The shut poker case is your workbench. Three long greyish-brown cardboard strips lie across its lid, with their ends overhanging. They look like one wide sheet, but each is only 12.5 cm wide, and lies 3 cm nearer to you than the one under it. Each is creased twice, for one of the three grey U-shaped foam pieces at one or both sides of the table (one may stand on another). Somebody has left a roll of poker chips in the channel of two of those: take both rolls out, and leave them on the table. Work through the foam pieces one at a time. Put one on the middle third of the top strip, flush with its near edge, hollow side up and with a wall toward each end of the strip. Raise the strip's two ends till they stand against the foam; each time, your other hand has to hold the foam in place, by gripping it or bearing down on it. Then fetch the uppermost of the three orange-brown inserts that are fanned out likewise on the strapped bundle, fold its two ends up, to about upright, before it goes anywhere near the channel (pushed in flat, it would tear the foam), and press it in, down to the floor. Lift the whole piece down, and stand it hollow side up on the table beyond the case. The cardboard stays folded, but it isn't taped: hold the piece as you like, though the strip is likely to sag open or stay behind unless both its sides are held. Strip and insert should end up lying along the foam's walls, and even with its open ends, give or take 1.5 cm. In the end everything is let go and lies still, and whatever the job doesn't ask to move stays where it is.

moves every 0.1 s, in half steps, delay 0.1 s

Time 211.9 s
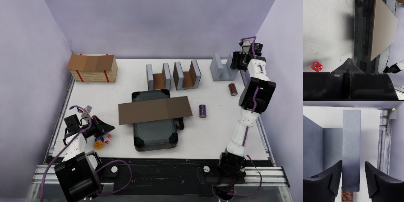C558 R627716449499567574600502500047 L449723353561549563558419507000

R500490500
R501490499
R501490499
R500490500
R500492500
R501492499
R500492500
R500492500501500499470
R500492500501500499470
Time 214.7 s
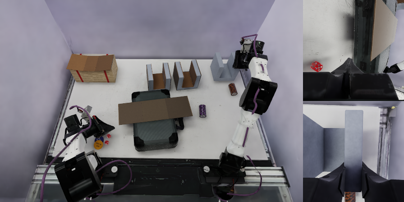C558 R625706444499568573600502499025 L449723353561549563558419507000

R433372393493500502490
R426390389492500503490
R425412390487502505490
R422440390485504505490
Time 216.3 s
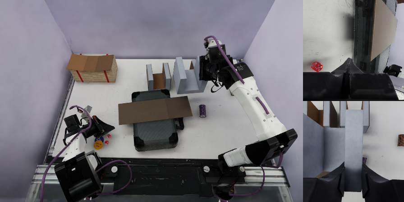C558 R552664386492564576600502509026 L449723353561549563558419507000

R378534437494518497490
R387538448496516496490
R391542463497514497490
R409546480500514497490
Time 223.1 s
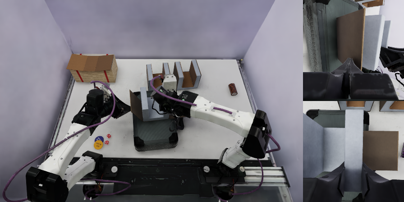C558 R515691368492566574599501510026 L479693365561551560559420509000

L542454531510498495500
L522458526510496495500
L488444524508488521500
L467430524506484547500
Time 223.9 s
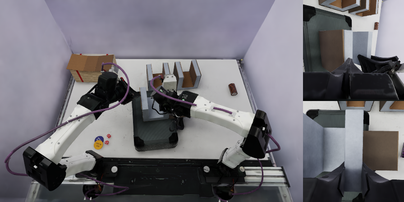C558 R515691368492566574599501510026 L486676373549557566571430507000

L531508513503500508500
L520516511
L505514510507498498500
L499524510506496500500
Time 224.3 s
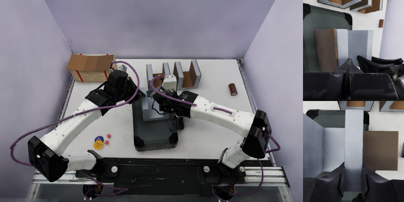C558 R515691368492566574599501510026 L491680373549559564574433506000

L496532502
L494528497501498501500
L493526499
L492526500497496506500
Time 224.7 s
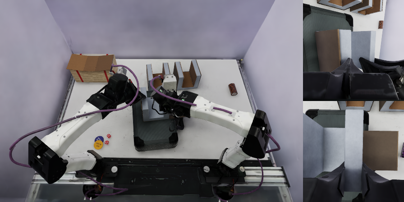C558 R515691368492566574600501510026 L491682373550557566572431505000

L493526499496496507500
L493526499496498507500
L492524500496496507500
L490524499496496507500
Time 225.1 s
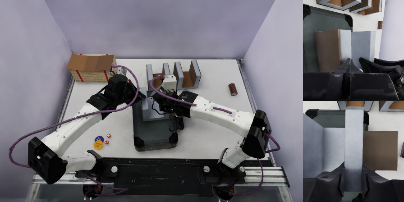C558 R516691368492566574600501510026 L491682373550556566572431505000

L490524499496496507500
L491524497495498509500
L491522497495498509500
L491522497495498509500
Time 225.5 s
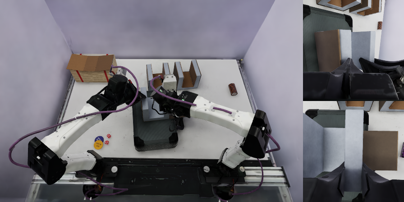C558 R516692368492566575600501510026 L491683373550556567572431505000

L491522497493498507500
L491522497493498507500
L491522497493498507500
L491522497493498507500
L491522497493498507500
L491522497493498507500
L491522497493498507500
L491522497493498507500
R500500500499500499523 L491522497493498507500
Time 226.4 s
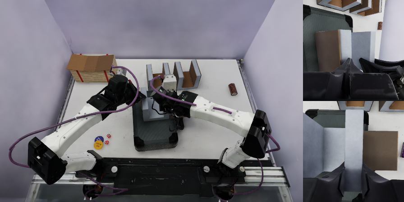C558 R516692368492566575600501510026 L491683373549556567572431505000

R500500500499500499523 L491522497493498507500
R501500499499500499520 L491520497493500507500
R494494503 L494520494494500506500
R492492506 L494518494494500506500
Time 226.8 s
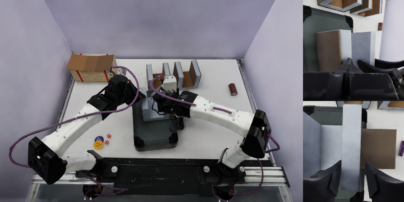C558 R517693367494568573599498510048 L491683373549556567572431505000

R492492506 L496518493494502506500
R492490506 L494520494494500506500
R499470501501502501500 L494520494493500507500
R508450497497502497500 L494520494493500507500
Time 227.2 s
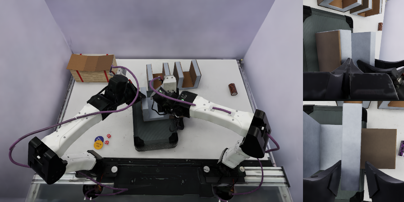C558 R517693367494568573599498510048 L491683373548556567572431505000

R503426497497502500500 L494520494493500507500
R500418497499500501500 L493518493494500506500
R497428497495494514500 L493518493494500506500
R497440494492490526500 L493518493494500506500
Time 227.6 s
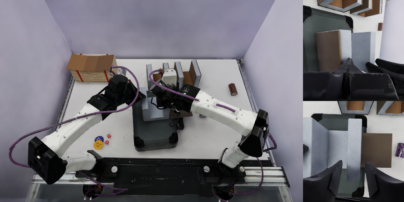C558 R515680368491567574599502511048 L491683373548556567572431505000

R545472496486484547483 L494520494493500507500
R592484499485482568483 L494520494493500507500
R631498492482482577475 L494520494493500507500
R625500484482480580487 L493518493494502506500
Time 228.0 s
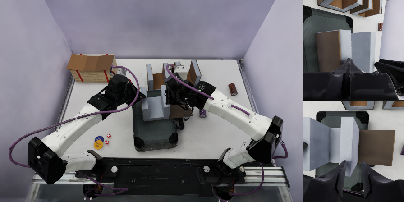C558 R530681368475571566596525509028 L491683373548556568572431505000

R587506481485470577481 L493518493494502506500
R572524480485464574490 L493518493494502506500
R562544484489462572484 L496520493492502506500
R559550487498462572491 L496520493492502506500
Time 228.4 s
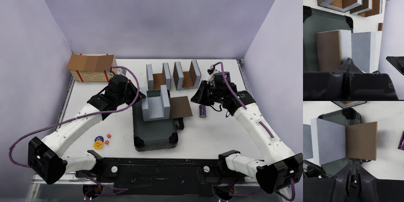C558 R551686368453565559583556504005 L491683374548556568572431505000

R541576489507464565500 L496520493492502506500
R528598494513468556500 L495518490494502506500
R513618495511474541500 L495518490494502506500
R508620500512482528500 L495518490494502506500
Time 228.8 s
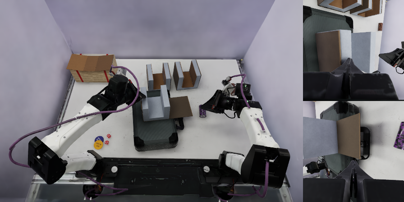C558 R561705367434554552564577502000 L491683374548556568572431505000

R502602507515490517500 L494520494492502506500
R497590511516498509500 L494520494492502506500
R479552510514502508500 L494520494492502506500
R463518507509504508500 L495518490494502506500
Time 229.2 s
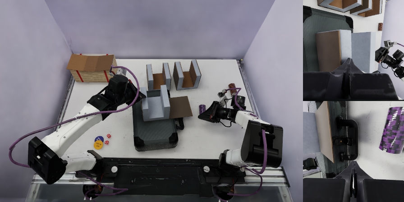C558 R561723365430551549559580501000 L491683374548556568572431505000

R451490506509504508500 L495516490494502506500
R442482503506502506500 L495518490494502506500
R440482493507500504500 L496520493492502506500
R440484485506496503500 L493520493492502506500
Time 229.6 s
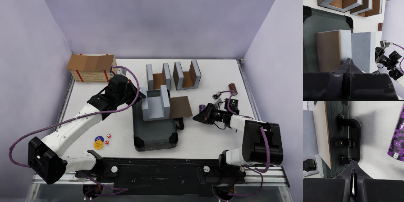C558 R552723365428549549558582504000 L491683374548556568572431505000

R460490487 L493520493493502507500
R480492495 L495518490494502506500
R497494500503506503500 L497520492494502506500
L496520493492502506500
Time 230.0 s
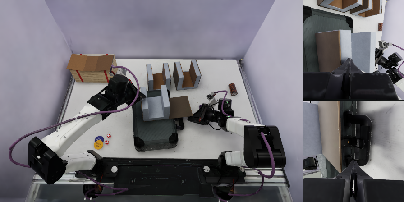C558 R547722364427548548557582505000 L491683374548556568572431505000

R500496497 L493520493492502506500
R498496496 L493520493492502506500
R499496499 L495518490494502506500
L495520490494502506500
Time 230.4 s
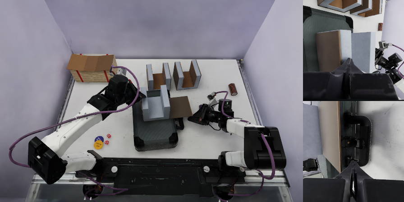C558 R547722364427548549557582505000 L491683374548556568572431505000

L497520492492502506500
L494520492492502506500
L493520493492502506500
L494518492494502506500
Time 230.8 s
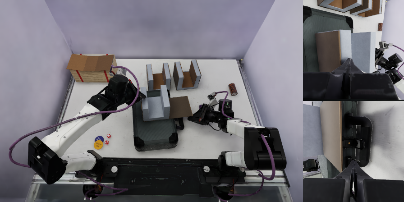C558 R547722364427547550557582505000 L491683374548556568572431505000

L495520490492502506500
R500490489492498500500 L495520490492502506500
R502478480486498500500 L494520492492502506500
R504456482484498502500 L494520492492502506500
R504436493487500502500 L495520490492502506500
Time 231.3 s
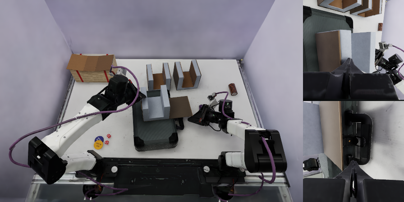C558 R547720361427549548557582502000 L491683374548556568572431505000

R500414508492502500500 L495520490492502506500
R492404512492504500500 L495520490492502506500
R478396523494508500500 L494520492492502506500
R463392531496510499500 L494520492492502506500
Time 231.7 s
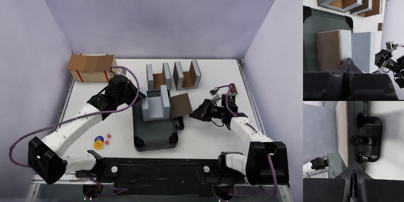C558 R546706364427548549557582503000 L491683374548556568572431505000

R442398541497510500500 L495520490492502506500
R428402553499510501500 L495520490492502506500
R417422553499510501500 L495520490492502506500
R414440553499508501500 L494520492492502506500
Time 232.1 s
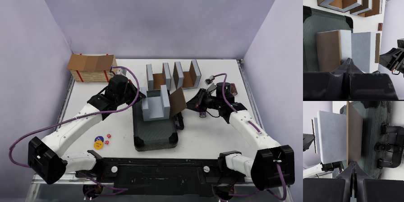C558 R534691368426546549556583506000 L491683374548556568572431505000

R420462540500506500500 L494520492492502506500
R429470532503502500500 L495520490492502506500
R455476527 L495520490492502506500
R478476526506504500500 L495520490492502506500
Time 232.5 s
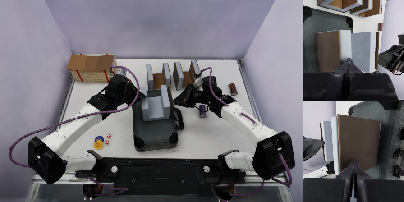C558 R522689370425548546556583505000 L491683374548556568572431505000

R494478527506506500500 L494520492492502506500
R498476526507506501500 L495520490492502506500
R498480523506504503500 L495520490492502506500
R496482521504504501500 L495520490492502506500
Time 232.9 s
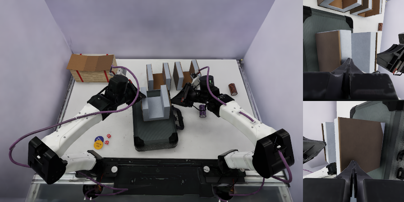C558 R522688371426548547556583505000 L491683374548556568572431505000

R514474511501500501500 L497510494496502504500
R534468499499496499500 L498500496
R551464493496494499500 L500492497497502503500
R559462487494494497500 L499486499
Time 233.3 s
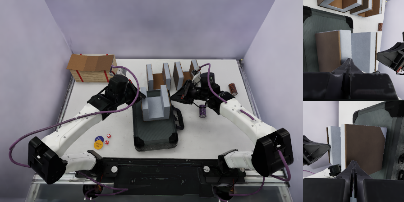C558 R524684374427547549556583504000 L491683374548556568572431505000

R559456484497492500500 L496476493496502504500
R558452483500492500500 L494466489492502506500
R542462485501494501500 L497436492493502504500
R527472487501496501500 L501408496499502501500
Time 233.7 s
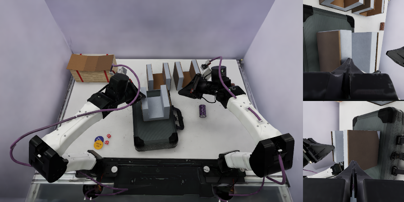C558 R534677377428547551556583504000 L491682373545561565575434509000

R509488481500494500500 L506410497504504496500
R502494480500492500500 L508416497510506490500
R501494482500492500500 L508430497511506488500
R502494483500494500500 L511432500512506487500
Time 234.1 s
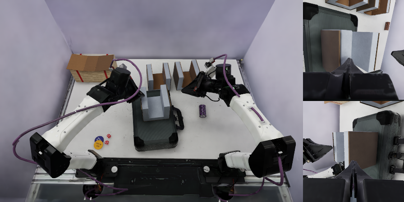C558 R535676376428547551556582504000 L489680373541566562578439514000

R502494483 L516428504517506485500
R502494483 L517422505518506484500
R501496484 L517428505518506484500
R500496489 L513442504514506485500
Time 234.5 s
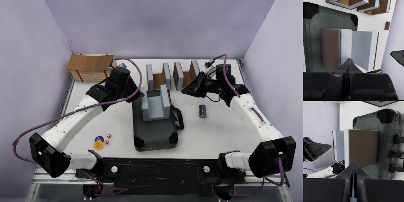C558 R535675375427547550556582505000 L490676373542564564577437512000

R500498494 L508462500510506490500
L507478498507504493500
L506488500504502496500
L504496501
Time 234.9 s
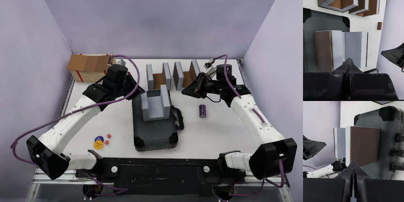C558 R535675374426547549556583506000 L491671373546559566574434507000

hold
L500504500
L500504500
L500506500
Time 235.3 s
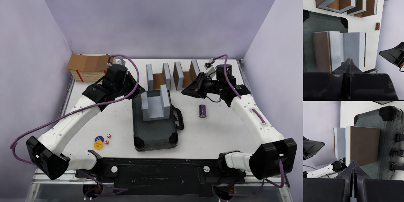C558 R535675374426547549556583506000 L491671374547559566574433507000

L499506501
L499506501
L499506501
L500506500
L500504500
R461460538499500521520 L462516525522512529514
R421420574497502544520 L428526550545522557507
R391396601496500557538 L399534569562528578508
R374390604497496561522 L380542577569528587500
R372386594497494561535 L376538576572530590505
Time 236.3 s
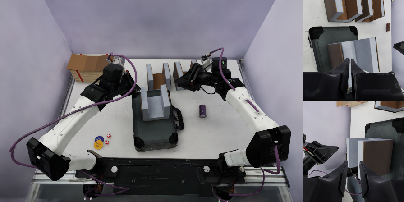C558 R524666387420534549540591502039 L480675381540556573588455487007

R375380591497496561521 L379532575573530591500
R378382588496496560535 L380528574573532591507
R379386587495496561521 L387526572572532593500
R397414574496496548527 L389524571573534594507
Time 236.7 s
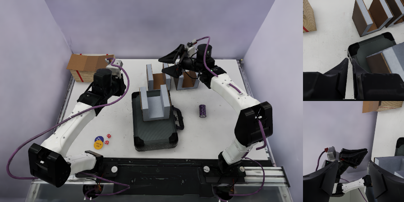C558 R506652402412513546515599500079 L461683391528546584595501468014

R413440560495496537513 L396520569573536594500
R444462535498498523509 L400516568575538593507
R469470518500502514500 L403510568577540593505
R485480505500502508500 L407512569578540596507
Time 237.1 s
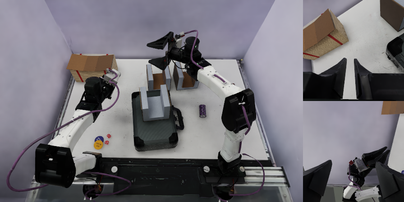C558 R496647409410503543502600498091 L443690399523531592580548463021

R490482502502504507500 L408516568576540597505
R490486502502504504500 L413512563579540597507
R490486502 L415504560580540598505
R490490502 L415498555582540597507
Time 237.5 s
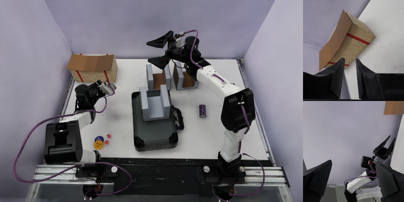C558 R496646410410501544500600498091 L426700410527517595546584472028

R492492500 L416496550582538600505
R496498502 L425498556567530580506
L430496568554522565500
R501504501 L462484577538516541500
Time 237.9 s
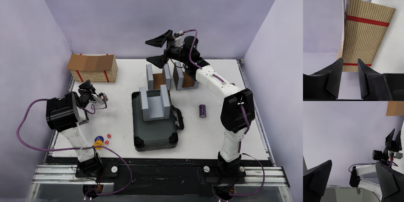C558 R495644409410500545499600499091 L411709419534505594510599491035

R501504501 L482486580522510523500
R501504501 L499492554510506510500
R500504500 L502500530
R500504500 L506516508
